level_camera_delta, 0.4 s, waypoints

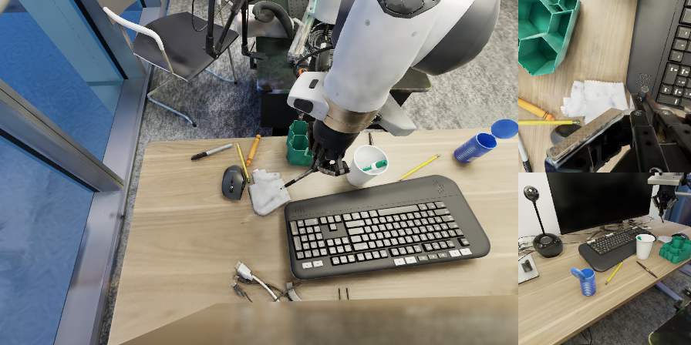R 129 464 245, -3 100 -3, 32 -2 -95, 7. Camera 651, 0 90 44, 100 -1 0

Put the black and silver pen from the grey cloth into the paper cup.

R625452542522504437493
